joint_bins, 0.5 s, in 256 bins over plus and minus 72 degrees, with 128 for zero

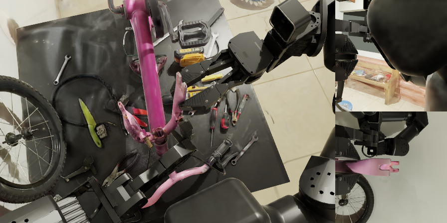R joints -56 -62 6 -125 -102 54 40, 299 -52 514, -8 99 -14, 100 8 -1, 26. L joints -22 149 1 -150 33 -39 32, 215 -29 453, 24 -97 -7, -14 4 -99, 10. Camera 150 44 971, 28 -13 -95, -42 -91 0

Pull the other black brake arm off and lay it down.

128 128 128 128 128 128 128 0 118 130 126 121 131 126 127 0
